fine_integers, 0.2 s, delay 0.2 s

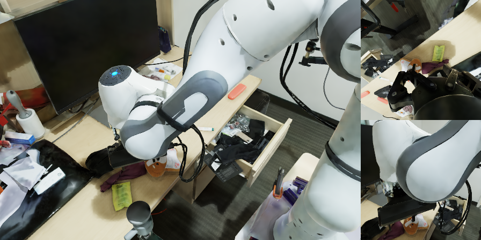R 455 200 160, 1 -4 -100, 48 87 -4, 88. Camera 44 445 830, 48 -50 -72, -72 -69 0
45529,19974,15964,7813,30248,-633,8757

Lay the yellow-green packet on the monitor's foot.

47244,26982,6719,8689,30180,-55,8758
